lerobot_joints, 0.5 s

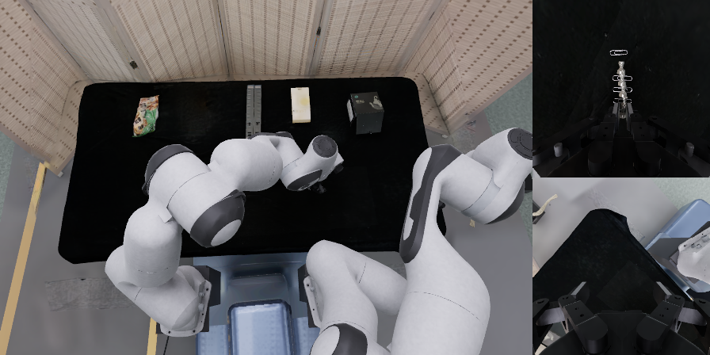R joints -28 -48 -18 -151 -13 104 53, 198 -490 342, 0 1 -100, -70 71 0, 85. L joints -39 26 -14 -124 11 149 -47, 339 -202 52, 0 0 -100, -86 -51 0, 10. Camera -31 -26 1188, 33 -1 -94, -4 -100 0
{"right_j1.pos": -28.2, "right_j2.pos": -48.2, "right_j3.pos": -17.8, "right_j4.pos": -151.4, "right_j5.pos": -13.4, "right_j6.pos": 104.1, "right_j7.pos": 53.2, "right_grip.pos": 100, "left_j1.pos": -38.5, "left_j2.pos": 26.1, "left_j3.pos": -14.0, "left_j4.pos": -123.8, "left_j5.pos": 11.5, "left_j6.pos": 148.9, "left_j7.pos": -47.0, "left_grip.pos": 12}

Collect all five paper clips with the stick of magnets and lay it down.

{"right_j1.pos": -28.2, "right_j2.pos": -48.2, "right_j3.pos": -17.8, "right_j4.pos": -151.4, "right_j5.pos": -13.4, "right_j6.pos": 104.1, "right_j7.pos": 53.2, "right_grip.pos": 100, "left_j1.pos": -40.0, "left_j2.pos": 29.2, "left_j3.pos": -12.5, "left_j4.pos": -119.3, "left_j5.pos": 11.4, "left_j6.pos": 147.1, "left_j7.pos": -49.2, "left_grip.pos": 0}
